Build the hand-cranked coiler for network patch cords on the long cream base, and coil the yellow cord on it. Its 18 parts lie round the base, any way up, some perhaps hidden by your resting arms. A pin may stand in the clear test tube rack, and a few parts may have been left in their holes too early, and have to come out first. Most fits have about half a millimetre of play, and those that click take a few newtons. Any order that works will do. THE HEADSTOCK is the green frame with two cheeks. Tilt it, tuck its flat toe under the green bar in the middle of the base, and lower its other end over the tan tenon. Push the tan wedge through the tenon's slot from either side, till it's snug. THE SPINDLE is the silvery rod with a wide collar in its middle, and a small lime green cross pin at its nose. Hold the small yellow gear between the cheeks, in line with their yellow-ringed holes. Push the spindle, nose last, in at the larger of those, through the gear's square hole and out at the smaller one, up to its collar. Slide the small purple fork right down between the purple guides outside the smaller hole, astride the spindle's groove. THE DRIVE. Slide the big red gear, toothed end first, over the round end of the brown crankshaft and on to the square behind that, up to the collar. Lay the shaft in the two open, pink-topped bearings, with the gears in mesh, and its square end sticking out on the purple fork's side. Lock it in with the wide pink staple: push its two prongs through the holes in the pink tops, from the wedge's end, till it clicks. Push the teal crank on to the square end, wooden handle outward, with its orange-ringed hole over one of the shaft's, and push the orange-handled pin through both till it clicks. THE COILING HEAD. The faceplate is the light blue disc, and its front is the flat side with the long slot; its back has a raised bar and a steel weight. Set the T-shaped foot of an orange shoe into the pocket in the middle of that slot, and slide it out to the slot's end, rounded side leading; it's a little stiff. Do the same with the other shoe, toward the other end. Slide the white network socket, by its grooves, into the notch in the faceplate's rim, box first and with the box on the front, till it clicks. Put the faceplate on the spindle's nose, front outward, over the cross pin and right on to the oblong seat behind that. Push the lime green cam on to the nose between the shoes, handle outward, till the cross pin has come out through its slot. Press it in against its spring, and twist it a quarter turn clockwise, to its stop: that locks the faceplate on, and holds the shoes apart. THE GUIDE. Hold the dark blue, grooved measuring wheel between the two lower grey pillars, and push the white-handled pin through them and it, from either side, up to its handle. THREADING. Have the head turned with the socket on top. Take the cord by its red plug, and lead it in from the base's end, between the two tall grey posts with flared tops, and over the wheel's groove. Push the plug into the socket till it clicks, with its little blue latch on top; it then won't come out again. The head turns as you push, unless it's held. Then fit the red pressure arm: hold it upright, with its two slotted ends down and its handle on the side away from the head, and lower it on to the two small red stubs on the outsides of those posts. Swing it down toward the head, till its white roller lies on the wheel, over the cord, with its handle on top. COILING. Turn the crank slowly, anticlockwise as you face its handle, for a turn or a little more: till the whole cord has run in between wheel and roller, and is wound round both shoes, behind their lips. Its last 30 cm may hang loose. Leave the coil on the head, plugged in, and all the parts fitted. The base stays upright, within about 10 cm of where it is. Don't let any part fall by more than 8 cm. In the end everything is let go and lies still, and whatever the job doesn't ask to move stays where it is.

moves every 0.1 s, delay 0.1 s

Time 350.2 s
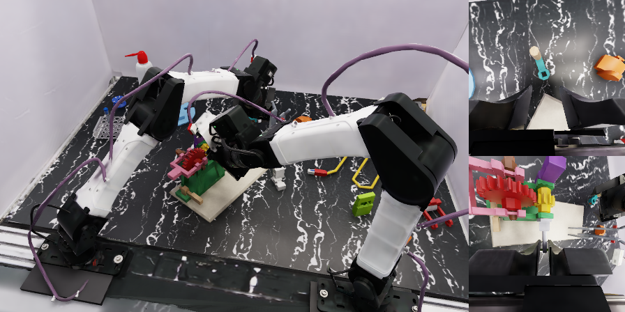C544 R495655406467566568558457569018 L511669475514571570597503478063

R505490509527504485490
R504489508527504485490
R503488507527504486490
R503487507528504486490
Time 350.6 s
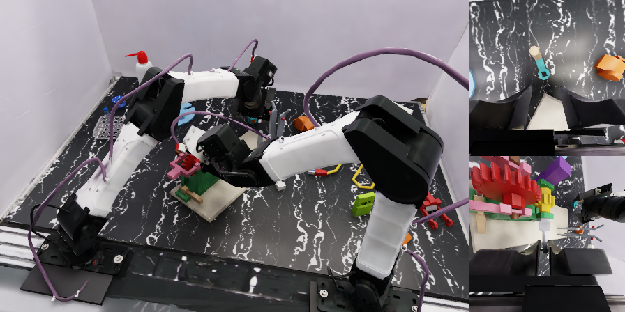C544 R495654406478554581547433558018 L511669475513571570597503478063

R502486506528504488490
R501485505527503488490
R501484505527503489490
R501483504526503490490
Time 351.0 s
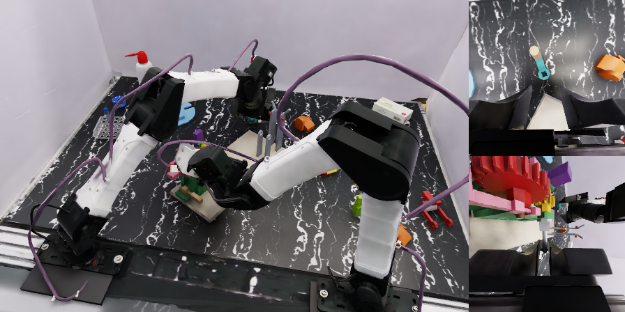C544 R495654407486537592532414540018 L511669475513571569597503478063

R502484503526502490490
R502484502525502489490
R502488501520501492490
R502491501514500495490
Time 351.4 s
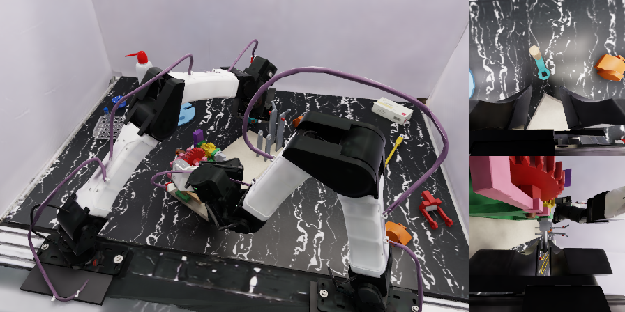C544 R495653407493516598513402517018 L511669475513571569597504478063

R502494501510498497490
R502498500507498498490
R502501500506498497490
R502502499505498498490
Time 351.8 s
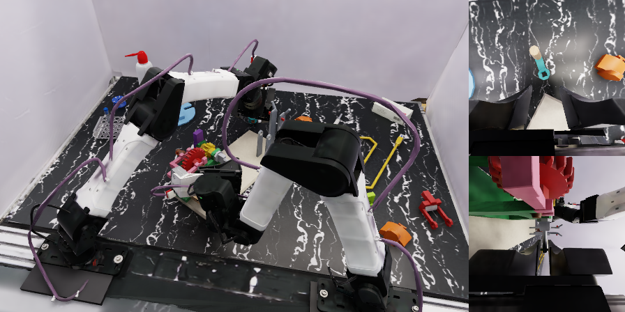C544 R496653407493510599508401510018 L511669475513571569597504478063

R502502500503498499490
R502502500502497500490
R502502500500497501490
R502502500500497502490
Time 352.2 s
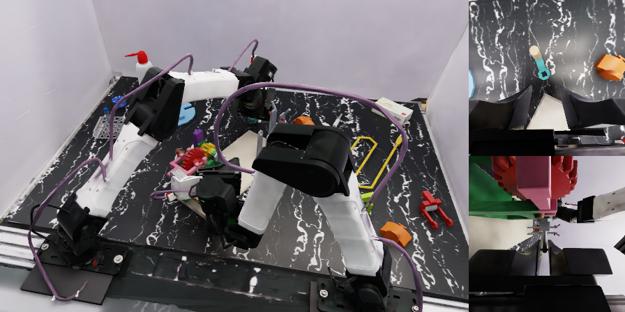C544 R495653407494507600505400507018 L511669475513571569597504478063

R501502499500497502490
R501502500
R501502500
hold
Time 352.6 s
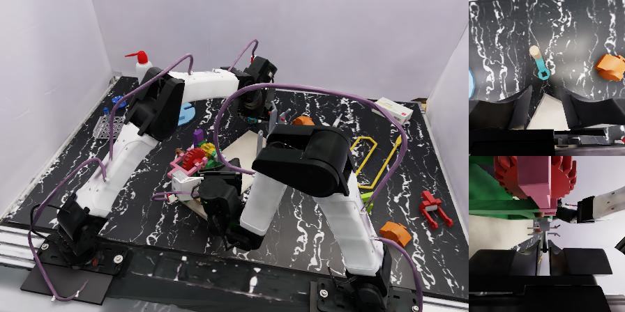C544 R496653407492506599506400507018 L511669475513571569597504478063

hold
hold
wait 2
R500501500500500500532
R500501500500500500532
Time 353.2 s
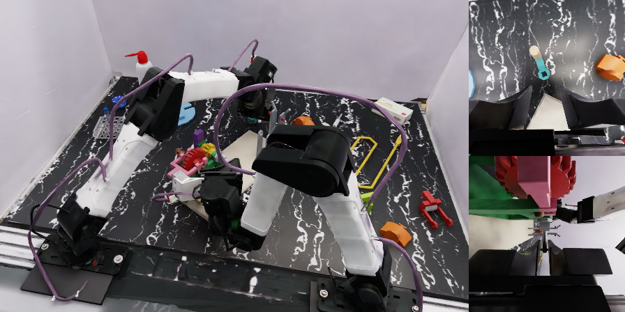C544 R495653407490506599506400507019 L511669475513571569597504478063

R500501500500500500529
R504501500
R506500499500503500500
R506500499500503500500
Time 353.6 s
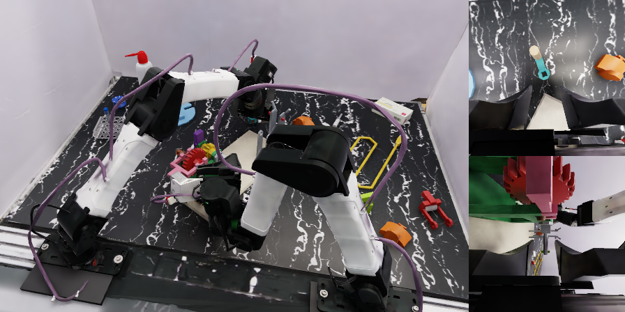C544 R494654407487507599506400508049 L511669475513571569597504478063

R505499499500503500500
R505499500501503500500
R504499500
R503499500
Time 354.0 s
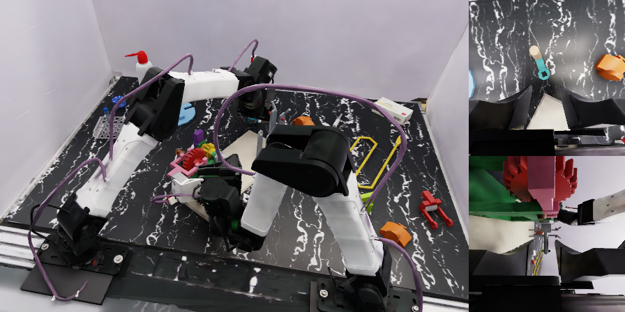C544 R495654407488507599506400507049 L511669475513571569597504478063

hold
hold
hold
hold
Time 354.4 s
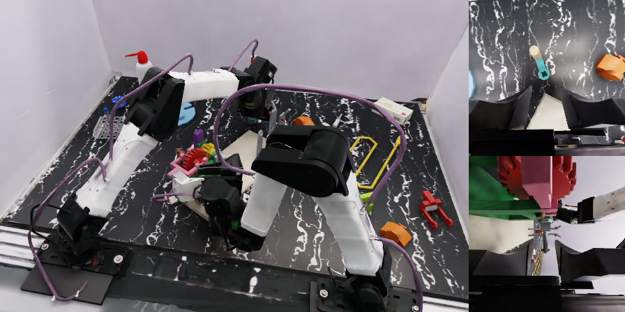C544 R495654407490506599506400507049 L511669475513571569597504478063

hold
R502498492499501499500 L500499501
R504497485
R506495481499503499500 L499499501
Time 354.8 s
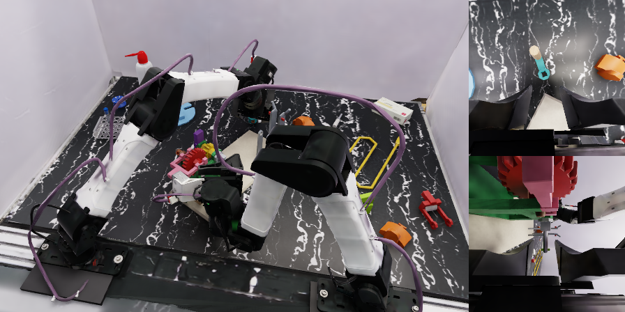C544 R496654406491506599505400507049 L511669475513571569597504478063

R503492482
R500488486500501503500
R500487489501501504500 L499499501
R499488489500500503500
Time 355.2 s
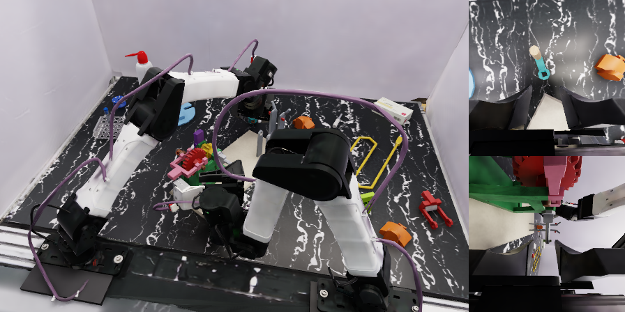C544 R497654401492507599503400507049 L511669475513571569597504478063

R498489488500499503500
R498488488500498504500
R498489489500498504500
R498490491500499503500
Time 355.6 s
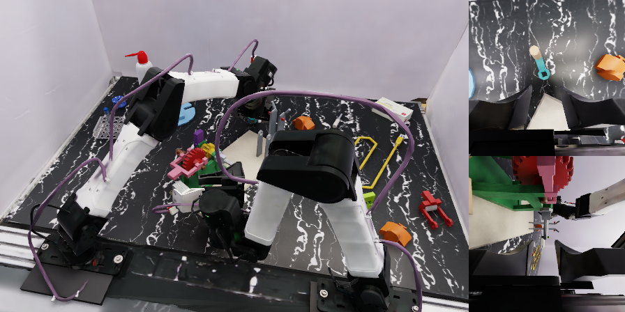C544 R497653398491507599503400507049 L511669475513571569597504478063

R498492494500500503500
R498492496
R499493497500500503500
R498492498500500503500
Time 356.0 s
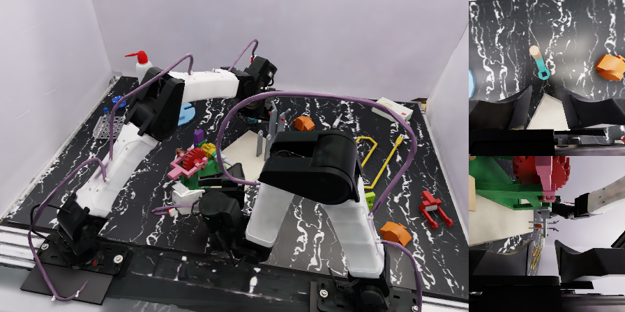C544 R497653398491507599503400507049 L511669475513571569597504478063

R498492498500499503500
R498493498500499503500
R498495499
hold
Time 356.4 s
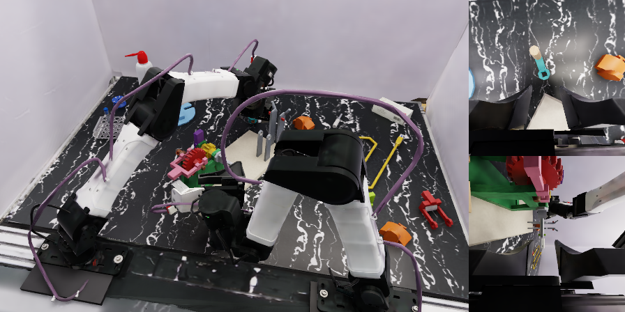C544 R497651397491506599506400507049 L511669475513571569597504478063

hold
hold
hold
hold
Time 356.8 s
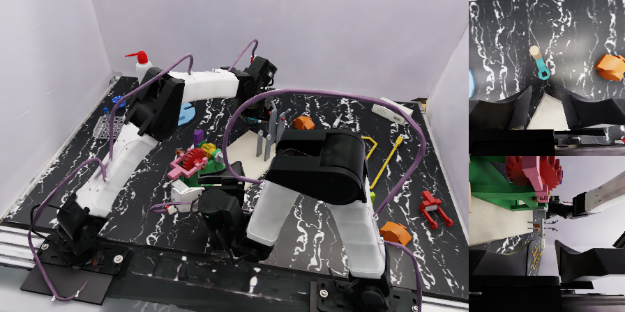C544 R497651397491506599506400507049 L511669475513571569597504478063

L499503506
L498507511500499500500
L499507511
L501511513500499499500
L502513510
L504512509500500500500
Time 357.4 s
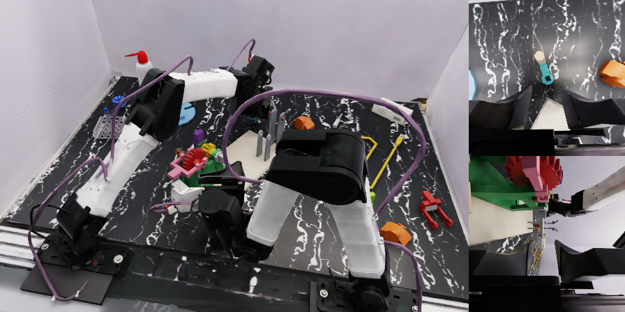C544 R497651397491506599506400507049 L509671479512570570598503480063

L505509506
L505507506
L504506506
L504507507500500499500
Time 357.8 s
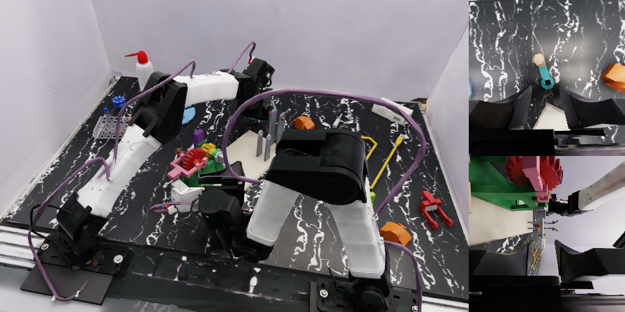C544 R497651397490506599506400507049 L510673481512570571598503481063

L502510507
L502510505
L502508503
L502506501
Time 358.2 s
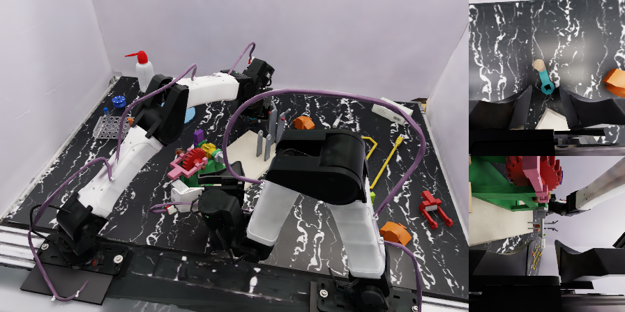C544 R496651397490507599506400507049 L510674483512569571598502481063

L503504499
L503503499
L502504499
L502505498
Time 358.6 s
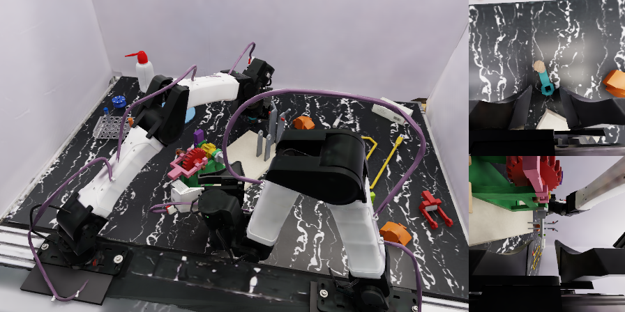C544 R496651397490507599506400507049 L511674483512569571598502481063

L501505498
L501503498
L501501499
L502499499
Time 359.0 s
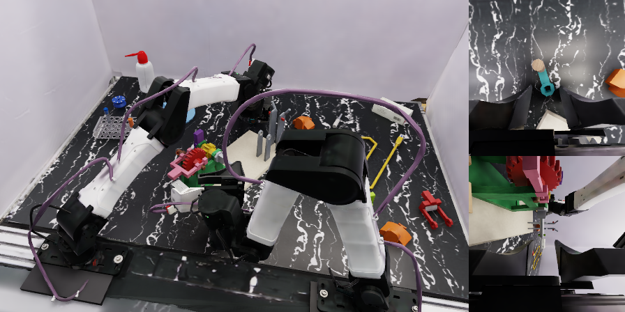C544 R496651397490507599506400507049 L510676483512570570598503481063

L501498500
L501498500
L501498500
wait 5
L501498500501500500460
L501498500501500500460
L501499500501500500460
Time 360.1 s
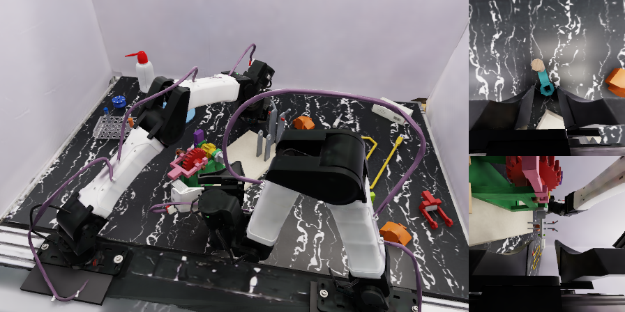C544 R496651397490506599506400507049 L511676483512570570598503481041

L501499500501499500471
L501499500501499500471
L501499500501499500471
hold
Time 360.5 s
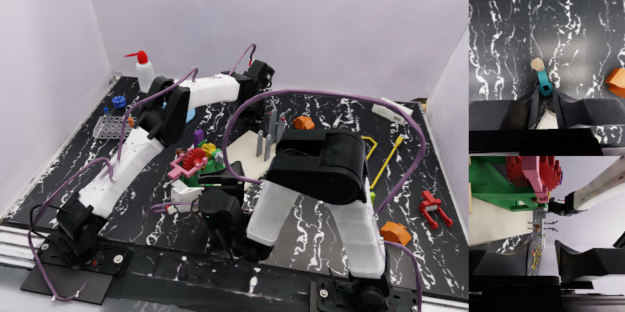C544 R496651397490506599506400507049 L511676483512570570598503481030

hold
L499499501
L499499501
L499499501
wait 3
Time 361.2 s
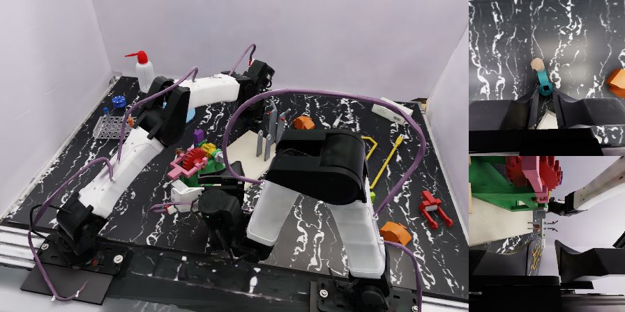C544 R496651397490506599506400507049 L510676483511570571598503481030

hold
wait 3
L500488496497501499490
L500476493495503499490
R499501500 L497469494491504492490
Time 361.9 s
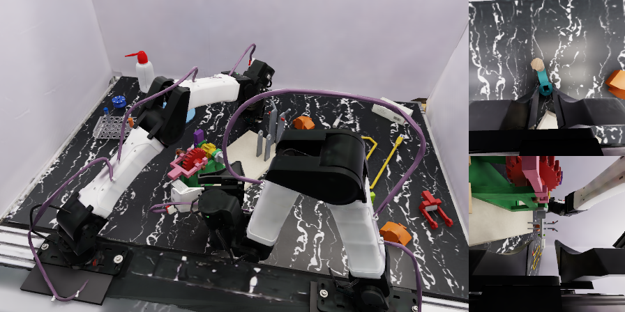C544 R496651397490506599506400507049 L510675483511571570598503482030

R499502500500499499500 L496463497489506483490
R485495501500496500500 L487471496486506479490
R472487502500492501500 L477472498485505477490
R467483502500491502500 L480473500488504479490
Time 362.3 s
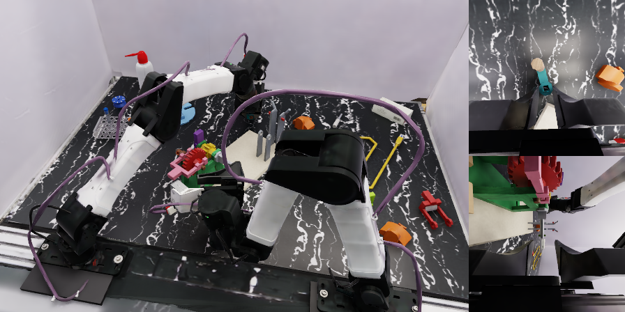C544 R494650398489506599506400507049 L506671481521576561597489480030

R463478501499489504500 L486473498491505478490
R463475499499488505500 L492476492491506478490
R463471499498488507500 L493479487491506479490
R467466500496487515500 L488472485491506476490
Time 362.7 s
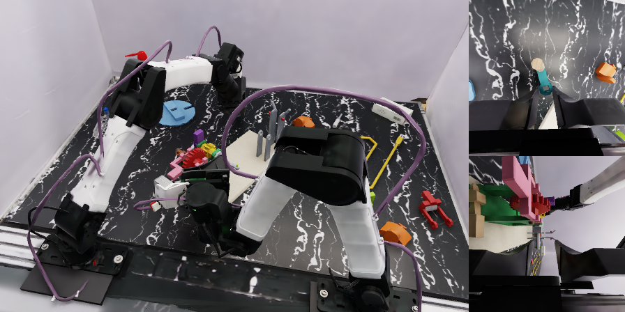C544 R484645398479506598509401508049 L499669480533579552594472482029

R473466501493487520500 L482467482490505473490
R483472501489487524500 L476465477489506471490
R491477502486488525500 L476462475490506469490
R496488501482490524500 L478464472491507469490
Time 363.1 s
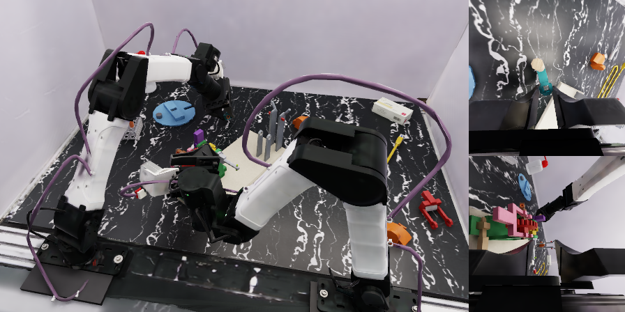C544 R477636398466507594526405517049 L489666474548576543587452488029

R501495501480491522500 L480468468490508469490
R501501499483494515500 L492472476494508475490
R498504498482493513500 L491474475494508475490
R496506499480492513500 L488474472494508474490
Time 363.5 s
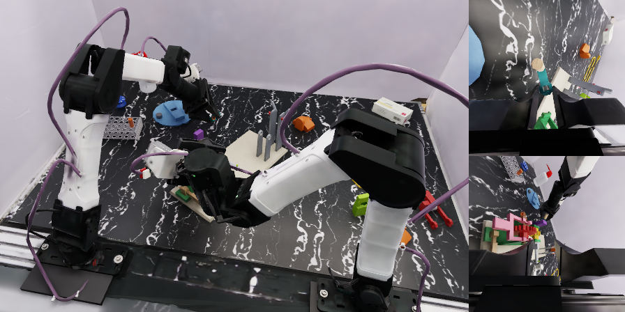C544 R477635398458515589539414533049 L481663467563568536575434493029

R497502500483494511500 L490477473495508478490
R494497503482494513500 L484475473495507477490
R490495503481493514500 L484474472495507475490
R492496502483494512500 L488477472496508478490
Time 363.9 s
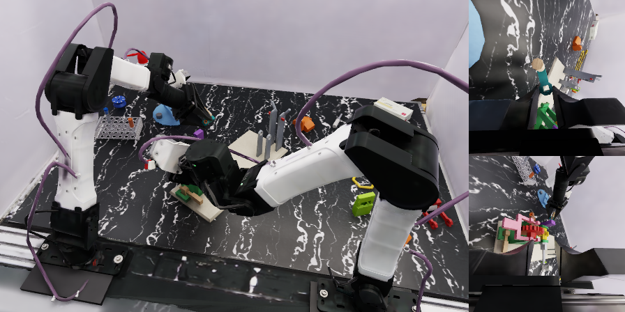C544 R475638399452525584543423547049 L476663460573561531565424497029

R492497504482494511500 L485477468495508477490
R490498503481493510500 L485476466496508476490
R490496503482493509500 L486477465497508477490
R491497504482494509500 L484475462497508477490
